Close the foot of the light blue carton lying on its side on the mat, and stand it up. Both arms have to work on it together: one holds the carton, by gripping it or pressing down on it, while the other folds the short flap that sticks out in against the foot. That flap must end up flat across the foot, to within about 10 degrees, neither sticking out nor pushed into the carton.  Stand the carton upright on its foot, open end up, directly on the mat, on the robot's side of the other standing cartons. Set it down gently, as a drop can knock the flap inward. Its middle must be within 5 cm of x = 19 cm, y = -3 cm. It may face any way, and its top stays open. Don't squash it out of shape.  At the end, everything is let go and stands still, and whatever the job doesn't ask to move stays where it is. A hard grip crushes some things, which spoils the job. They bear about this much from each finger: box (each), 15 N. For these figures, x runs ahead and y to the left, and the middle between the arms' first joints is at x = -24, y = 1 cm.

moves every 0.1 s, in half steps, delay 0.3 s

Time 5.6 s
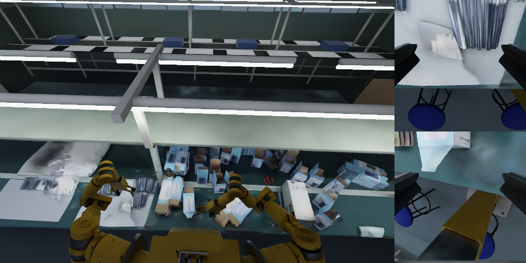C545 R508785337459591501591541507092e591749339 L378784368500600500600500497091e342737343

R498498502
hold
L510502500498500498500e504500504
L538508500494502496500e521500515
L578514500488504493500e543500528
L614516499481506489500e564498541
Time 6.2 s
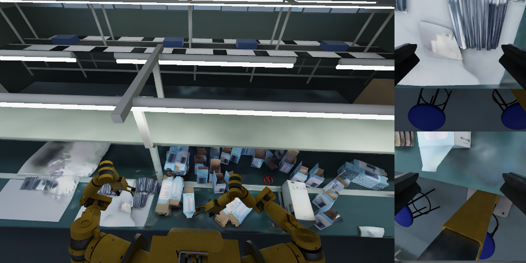C545 R508785337459591501591541507092e591749338 L379784368500600499600500497091e342737344

L642516496477508489500e582494548
L662514489478508491500e601486553
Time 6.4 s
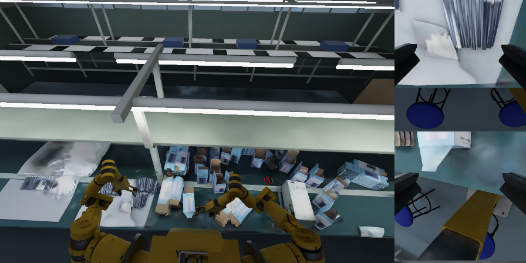C545 R508785337459591501591541507092e591749338 L386786368502600495600497496091e346737347

L673510482478506493500e615478553
L677506476478506497500e626468548
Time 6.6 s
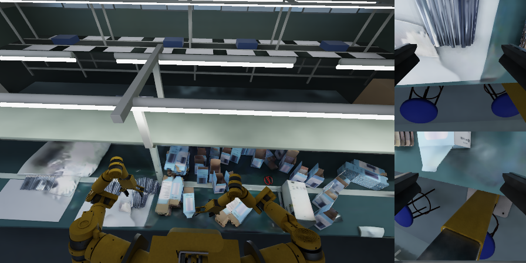C545 R508785337459591501591541507092e591749338 L401788368506599486600493494091e355737351

L677502472480504501500e636458542
L669500472484500505500e640448530
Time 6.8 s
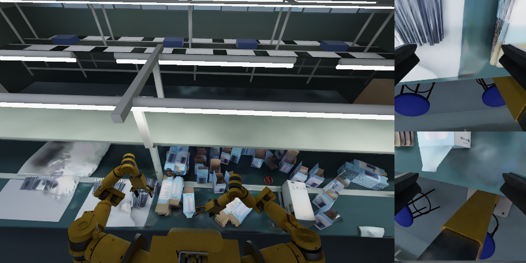C545 R508785337459591501591541507092e591749338 L419789366509597477599489494091e366734357

L657500475492498508500e637442518
L645502479498494510500e632438506
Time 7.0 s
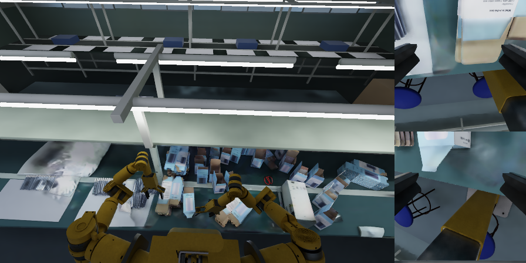C545 R508785337459591501591541507092e591749338 L438790363509595469599489494091e380730361

L628502488503492512500e624438494
L610502497506490510500e611442485
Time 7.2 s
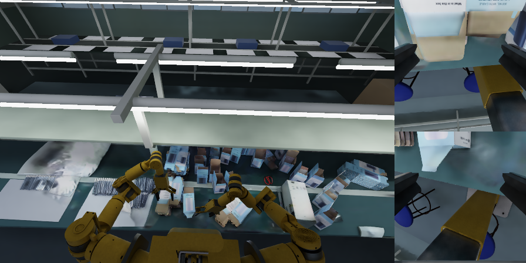C545 R508785337459591501591541507092e591749338 L455790360507594466600492496091e394725363

L592500504510490508500e593450480
L572500507512492507500e577458478
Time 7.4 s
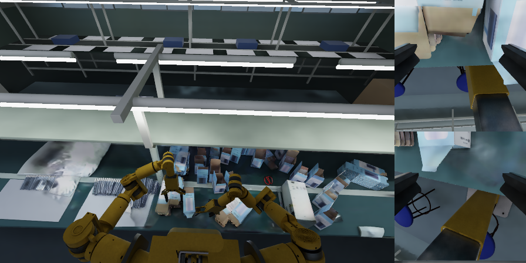C545 R508785337459591501591541507092e591749338 L468791359504594466600496500091e406719363

L554498508510494506500e557466479
L530498505506496502500e532480489
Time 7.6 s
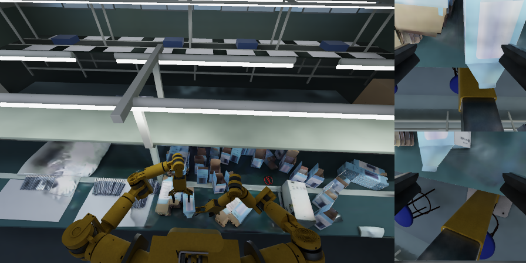C545 R508785337459591501591541507092e591749338 L476791359503595469600498503091e414714361

L512498501e510494496
hold
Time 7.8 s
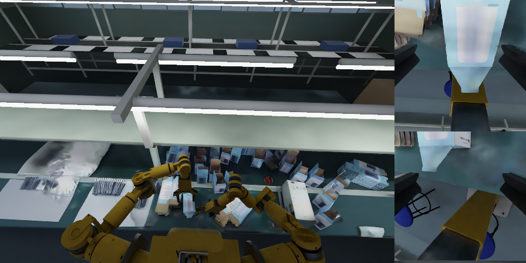C545 R508785337459591501591541507092e591749338 L483792360502596473600500506091e421711359

hold
hold
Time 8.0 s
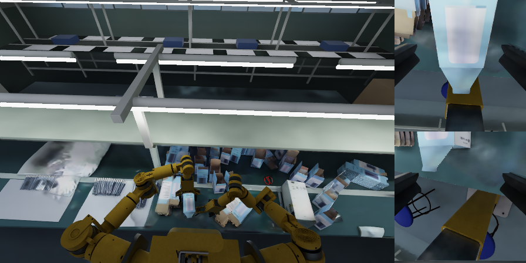C545 R508785337459591501591541507092e591749338 L486791360502597474600500508091e424709358

hold
R492502500500500500495 L502510496
R484502501500500502495 L504522494
R482500499500498502495 L504528490500502502500
R484502501500498500495 L504526490
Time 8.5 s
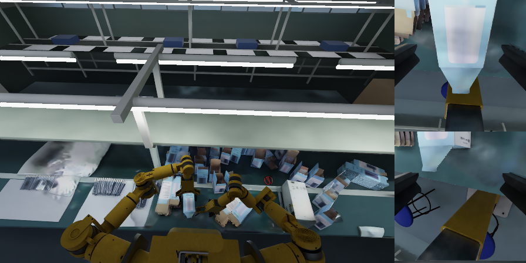C545 R507784337458591502591542507091e591749338 L486792360502597474600500508091e424709358

R484502501500500500495 L504526490
R482500499500500500495e494486508 L500528492
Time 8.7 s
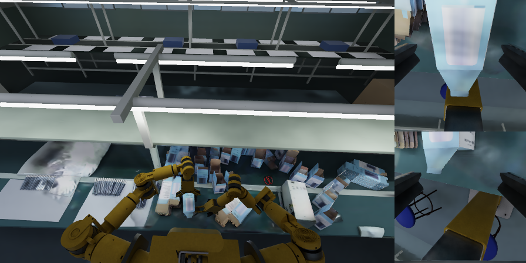C545 R505784337457590501590542507087e590748338 L487795360501597475600501508091e424711358

R482500499500500500495e494484510 L500528492
R484502505502500498495 L500528492e494506502
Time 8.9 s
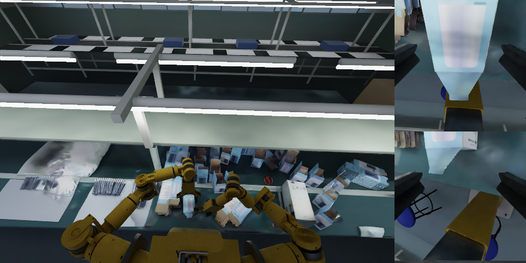C545 R503785337458591501590542507083e589748338 L487797359501597475600501507091e425712357

R482502501500500500495 L500528490e494504502
R482500499500498500495 L496524496
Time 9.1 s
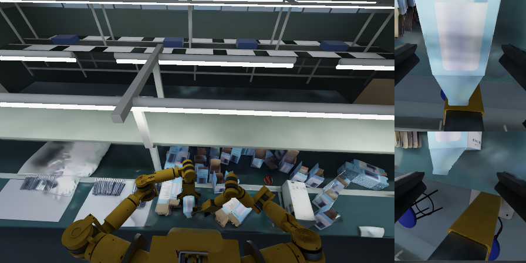C545 R502785337457590502590542507081e588747339 L487799358501597475600501507091e425713357

R484502501500498500495 L498522494
R482502501500500500495 L498522494
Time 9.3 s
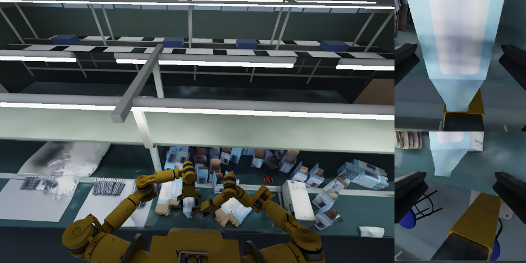C545 R499785338458591502590542507077e587746339 L488803357501597475600501507091e424714357

R482502499500500500495 L498516496
R482502499500500500495 L500508496
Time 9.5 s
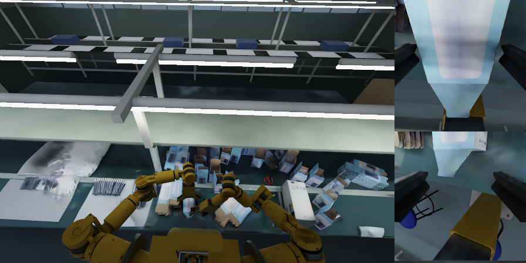C545 R498785338458591501590542507074e586746339 L487805356501597475600501507091e424715357

R484504501500500500495e494490504 L500504498500500500495
R482504499500498500495e496490504 L500502500500500500495
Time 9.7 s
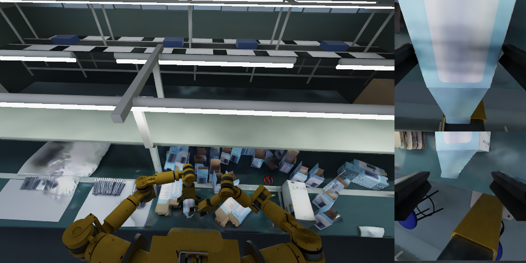C545 R496785338458591502590542507071e585746338 L487807356501597475600501507091e424716357

R484504503500500500495 L500500500500500500495
R484504501500500500495 L500500500500500500495
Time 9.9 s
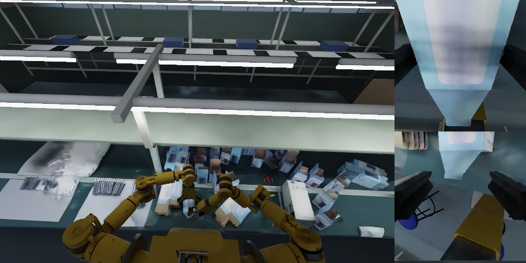C545 R494786338457590502590542507067e584745339 L487808356501597475600501507091e424717357

R484506499500500500495 L500500500500500500495e498488504
R484506499500500500495 L500500500500500500495e498486504
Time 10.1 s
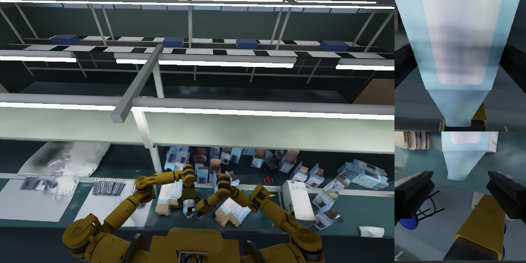C545 R492786338457590502590542507064e583744339 L487808356501597475600501507087e424717357

R486510499500500500495 L496498504500500500495
R488512501500498500495 L500500500500500500495
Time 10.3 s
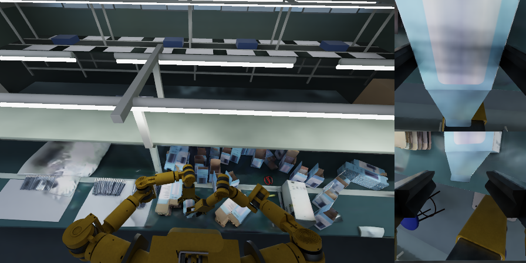C545 R491787338458591502590542507062e582744338 L487808355501597474600501507084e424716357

R494518498500498500495 L502500498500500500495
R498524498500500500495 L500500498498500500508
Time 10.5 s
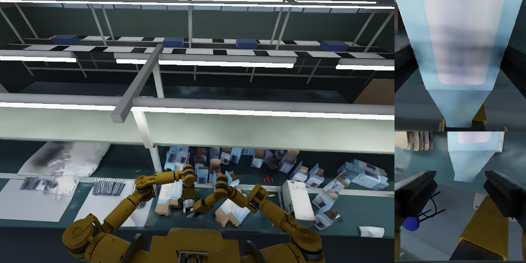C545 R489787338457590502590542507058e581744338 L487808356501597475600501507082e424716357

R500528496500500500495
R502528496500500500495
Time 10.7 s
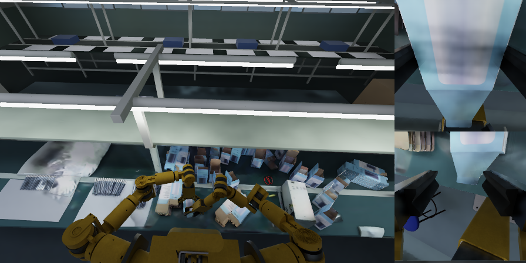C545 R488789339457590502590543508054e581745338 L487808356501597475600501507082e424716357

R504530494498500498495
R502530494498500498495
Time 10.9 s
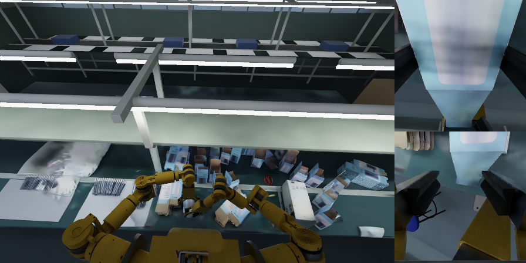C545 R487791338457590502590543508051e582746337 L487808356501597474600501507082e424715357

R502528494500500500495
R504526494500500500495
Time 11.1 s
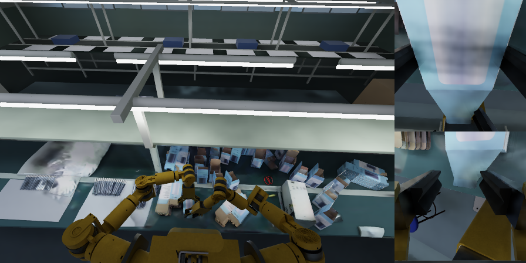C545 R487794338457590502590543508047e583748336 L487808356501597474600501507082e424715357

R502526502500500500495 Le498488504
R500526506500500500495 Le498488504
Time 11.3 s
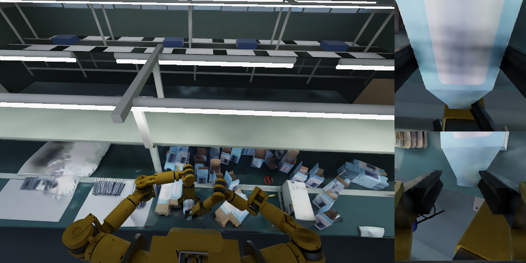C545 R487796337457590502590543507045e583749335 L487808356501597474600501507082e424715357

R501524512500500498495 L498500504
R501522518500500498495
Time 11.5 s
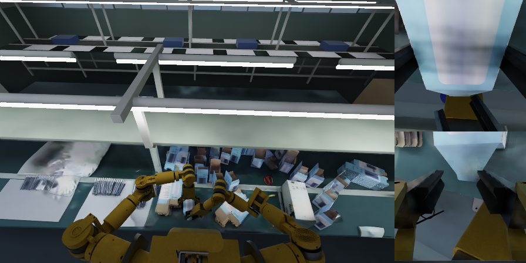C545 R487799337457590502590543507041e584751334 L487808356501596474600501507082e424715357

R499514522500500500495
R501512522500500500495
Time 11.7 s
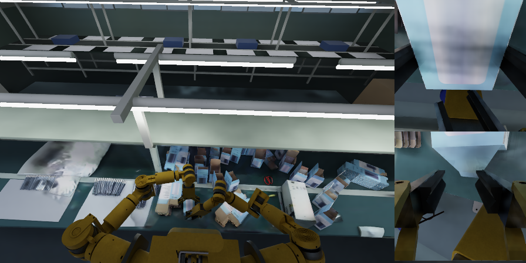C545 R487802339457590502590543508037e585751334 L487808356501597474600501507082e424714357

R501508520500500500495
R501504516500500500495
